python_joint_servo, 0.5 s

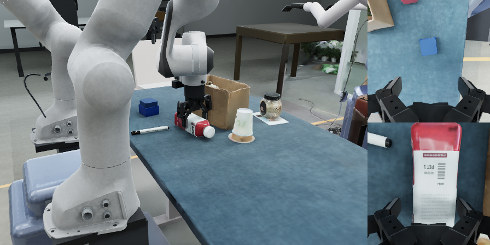R joints -3 28 38 -132 -40 150 -78, 406 72 41, 3 -1 -100, 98 18 3, 85. L joints 8 -39 12 -154 8 116 58, 319 370 297, 0 0 -100, -100 -1 0, 85. Camera -143 -932 518, 41 83 -38, 90 -44 1
right.servo_j([-0.050, 0.495, 0.666, -2.301, -0.695, 2.619, -1.368])
right.gripper.move(0.085)
left.servo_j([0.140, -0.674, 0.208, -2.689, 0.140, 2.022, 1.017])
left.gripper.move(0.085)

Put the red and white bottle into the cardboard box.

right.servo_j([-0.039, 0.544, 0.692, -2.234, -0.661, 2.571, -1.394])
